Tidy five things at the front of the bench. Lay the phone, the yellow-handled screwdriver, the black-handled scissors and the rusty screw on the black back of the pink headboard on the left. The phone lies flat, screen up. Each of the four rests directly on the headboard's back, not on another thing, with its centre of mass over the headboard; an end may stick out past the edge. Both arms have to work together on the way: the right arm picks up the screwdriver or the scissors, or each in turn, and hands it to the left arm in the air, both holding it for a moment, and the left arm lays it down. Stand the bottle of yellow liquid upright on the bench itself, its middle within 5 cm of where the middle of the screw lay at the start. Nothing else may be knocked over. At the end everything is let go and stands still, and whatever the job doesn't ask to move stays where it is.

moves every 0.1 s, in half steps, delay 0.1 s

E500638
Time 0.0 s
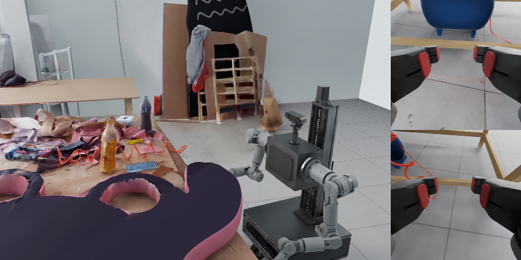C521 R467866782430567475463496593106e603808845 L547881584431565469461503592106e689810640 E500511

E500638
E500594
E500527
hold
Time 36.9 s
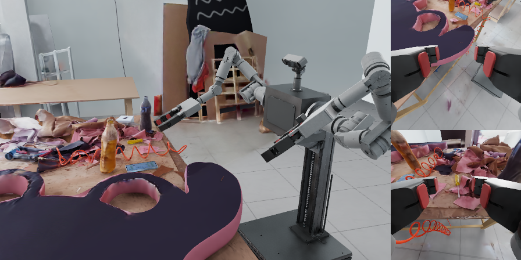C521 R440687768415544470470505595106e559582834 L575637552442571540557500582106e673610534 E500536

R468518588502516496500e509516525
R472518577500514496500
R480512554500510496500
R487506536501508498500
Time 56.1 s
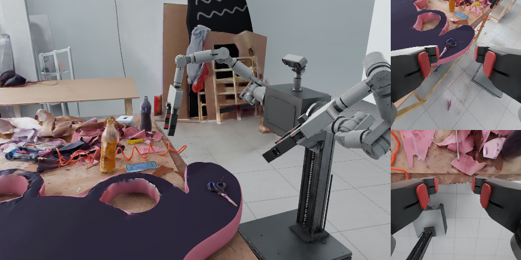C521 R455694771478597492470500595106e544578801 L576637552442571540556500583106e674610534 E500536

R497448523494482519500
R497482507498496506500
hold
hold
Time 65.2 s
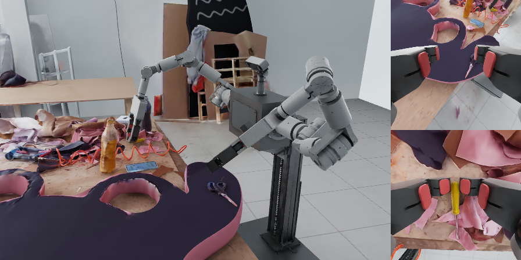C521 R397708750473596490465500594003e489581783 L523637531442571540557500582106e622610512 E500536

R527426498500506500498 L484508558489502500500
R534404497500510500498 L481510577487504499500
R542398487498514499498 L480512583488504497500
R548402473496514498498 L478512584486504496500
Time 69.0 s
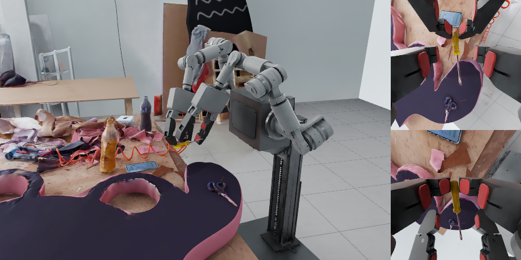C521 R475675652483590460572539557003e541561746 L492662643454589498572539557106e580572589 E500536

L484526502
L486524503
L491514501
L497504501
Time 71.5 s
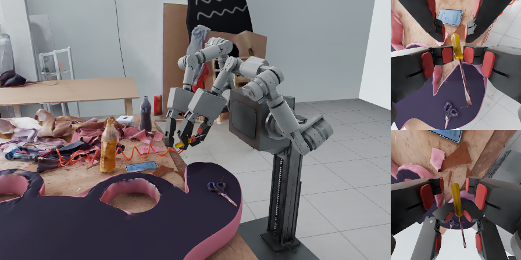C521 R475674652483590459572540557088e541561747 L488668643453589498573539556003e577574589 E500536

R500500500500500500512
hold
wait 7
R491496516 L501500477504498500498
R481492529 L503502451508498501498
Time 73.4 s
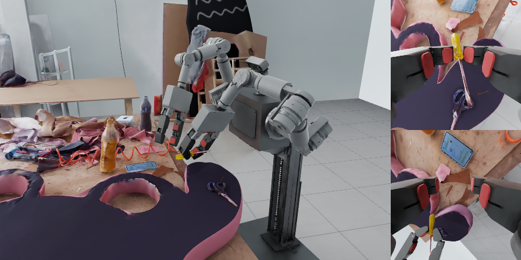C521 R461674663474591467551542576106e538561748 L491668601451585519570526566003e593587534 E500536

R471514507517474522500 L508502386519496501498
R471512507517474522500 L509502385519496501498
R469512507518476520500 L508502386518498503498
R469512507517476522500e497502492 L507502384521496502498
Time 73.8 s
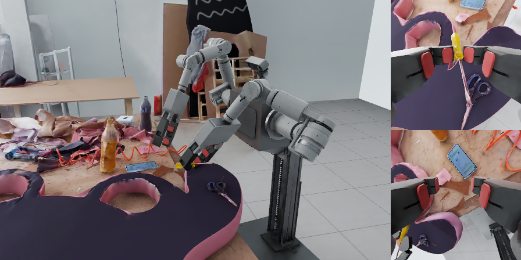C521 R455676664465590473528538588106e539562745 L493668576448581529569519570003e606603517 E500536

R471514507517474522500e497500497 L510504383521496502498
R472514506517474522500 L511504385521498502498
R469512507517474522500 L509504389519498501498
R469512507517474522500 L509506391519496501498
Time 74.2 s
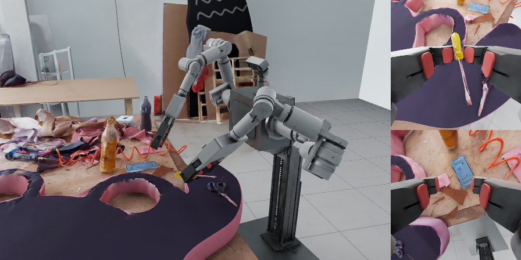C521 R449679665455586476506529595106e540562743 L494669552446575539567510574003e615615511 E500536

R470512505517474522500 L509516400517496501498
R470512505517476522500 L509526411516498502498
R469512507517476522500 L508546440513500501498
R469510507517474522500e497500497 L504562465506500500498e500518496
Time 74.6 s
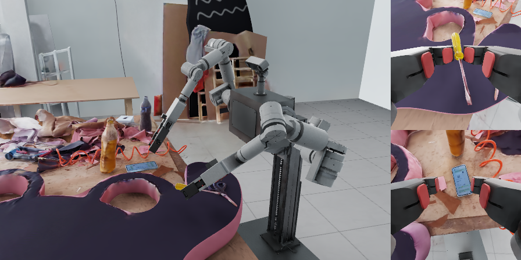C521 R443682666446581478484516597106e542563741 L496672531444569546565502576003e615620510 E500536

R474510506516476520500e494500500 L504560486
R479508504513480516500 L499548497
R484506502508486512500 L500536500
R488504502505492509500 L500524500
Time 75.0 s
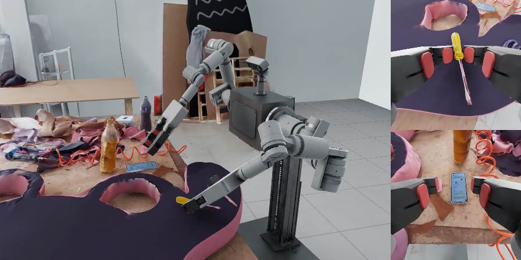C521 R438684667439576476467503594106e542563740 L497684528444568548565500576003e616624509 E500536

R493500501503496503500 L500512500
R500500500
hold
hold
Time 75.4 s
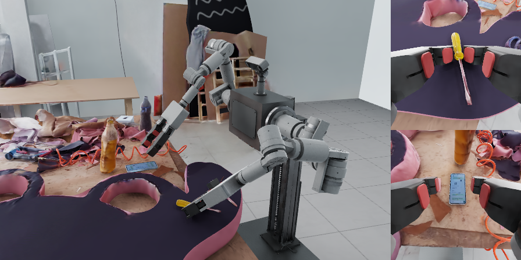C521 R437685668438575476464500593106e542564739 L497687528445568548565500576003e616625508 E500536

hold
R492530503503502493500 L500498500500500500540
R485558505507504483500 L499496502500500500540
R478566502506504485500 L502490501501500498540
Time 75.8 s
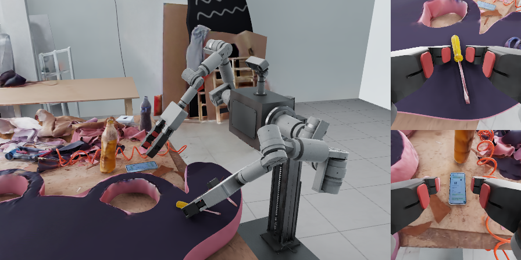C521 R436688668440577478465500594106e538565738 L496686529444567548566500575036e616625508 E500536

R471560497504504491500 L503482497501500498540
R467554491 L507460494500500500540
R464550487 L510444491500500500525
R473540491 L513438490500500500520
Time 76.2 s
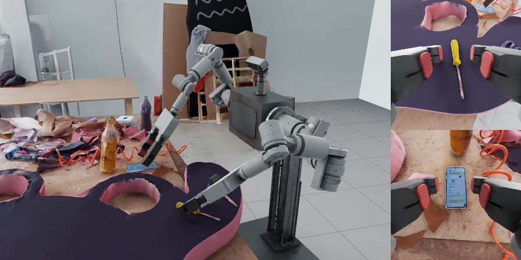C521 R429700667445581481468500595106e526570732 L498680528445568549566499576100e615622509 E500535

R481532494 L513438490
R491522496 L520440489
R494514498e482504501 L524442488
R498508499e485502505 L533448488
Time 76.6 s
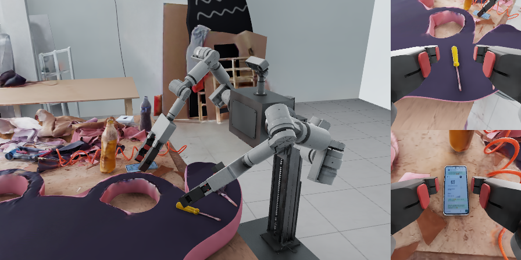C521 R425706666445581481467500594106e521573729 L501668526445568549565499576106e613617510 E500535

R500506500 L541454489
R500506500 L548460490
R500506500 L552464489
R500506500 L553468487
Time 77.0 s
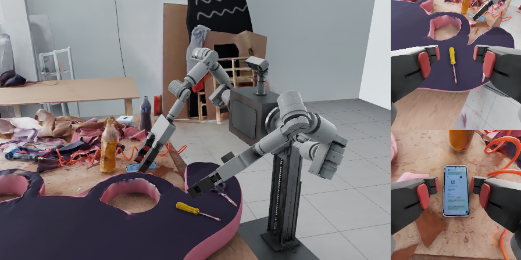C521 R425707665444581481467500594105e520574729 L510659524445568549566499575106e615614511 E500535

R501504498 L553468487
R502502501 L531482493
R500500500500500500500 L500500500
R500500500 L500500500
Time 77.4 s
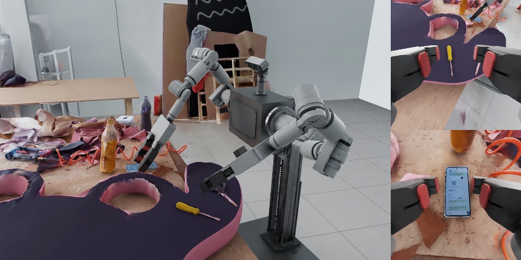C521 R425707664444581480467500594105e520573729 L518653522445568549566500575106e619613511 E500535

R500504504 L505498498
hold
hold
hold
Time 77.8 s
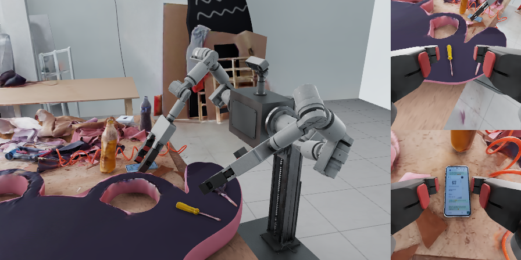C521 R425707664444580480467500594106e520573729 L518654522445568549566499575106e619613511 E500535

hold
R498502504501500498491
R498502506501500498491
R500500506500500500483
R499502508500502500483
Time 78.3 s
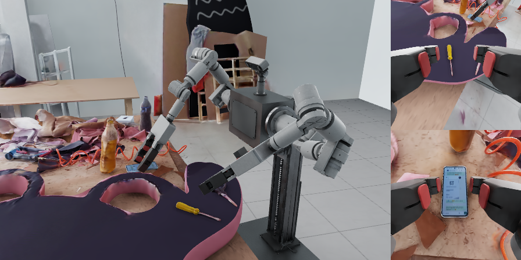C521 R425707665444581480467500594088e519573729 L518654522445568549566499575106e619613511 E500535

R501500503500500500483
R502500501500500500483
R500500500500500500483
R501500498500500500483
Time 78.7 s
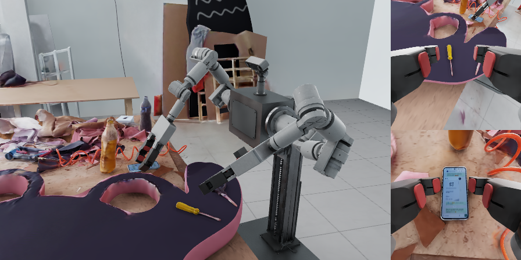C521 R425708666445581481467500594065e519573730 L518654522445568549566499575106e619613511 E500535

R500500500500500500483
R500500500500500500491e490500504
R500500500500500500491e491500505
R500500500502500501491
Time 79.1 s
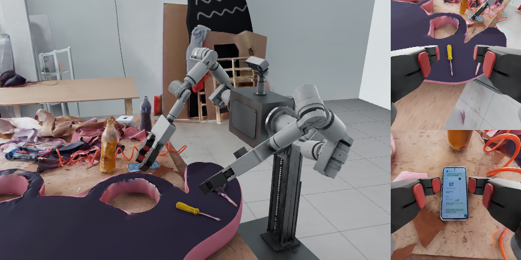C521 R425708667444581481467500595064e519573730 L518654522445568549566499575106e619613511 E500535

hold
hold
hold
hold
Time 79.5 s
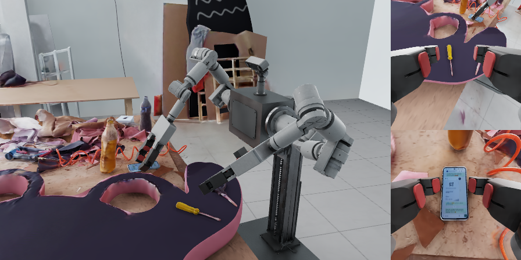C521 R425708667444581481467499594064e519573730 L518654522445568549566499575106e619613511 E500535

hold
hold
hold
R502488501
R504476502
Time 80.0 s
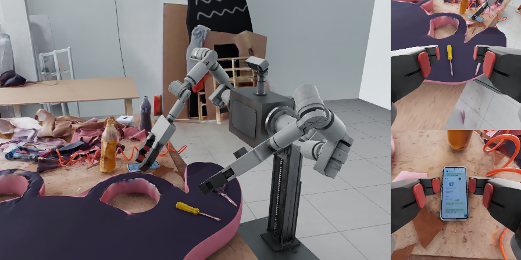C521 R426707667444581482468499595064e520572731 L518654522445568549566499575106e619613511 E500535

R516448502500496500490
R527426503500492500490
R538408503498490499490
R545402501498486499490
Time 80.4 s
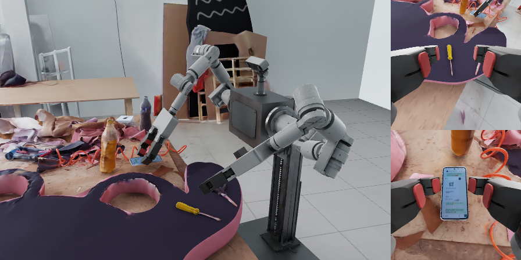C521 R430696667445581479464499593064e523568738 L518654522445568549566499575106e619613511 E500536

R555406493500482500490
R563416485500480500490
R574434464500474500490
R582454450500470500490
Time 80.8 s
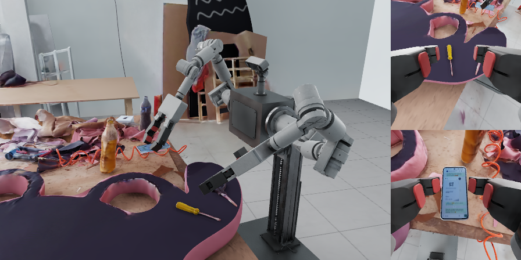C521 R442678664449581472451500587064e528561752 L518654522445568549566499575106e619613511 E500536

R583480441500468500490
R584494433500466500490
R585500431500466500490
R584502429498466499490e495500496
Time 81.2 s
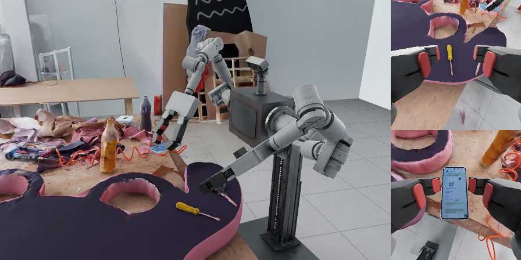C521 R460674652457581461432499573064e529560757 L518654522445568549566499575106e619613511 E500536

R584504429498466499490e493502491
R584504429500466500490
R586504430500466500490
R583504431500466500490
